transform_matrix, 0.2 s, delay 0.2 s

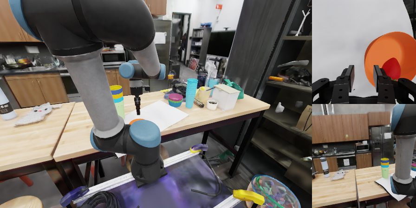R 307 -66 96, -25 6 -97, -93 27 25, 28. Camera -360 127 520, 79 -38 -48, -43 -90 0
matrix: -0.277 -0.929 -0.247 0.307 -0.961 0.270 0.065 -0.066 0.006 0.255 -0.967 0.096; gripper: 0.028

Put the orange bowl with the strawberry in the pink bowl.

matrix: -0.285 -0.927 -0.244 0.306 -0.959 0.277 0.067 -0.063 0.005 0.253 -0.967 0.095
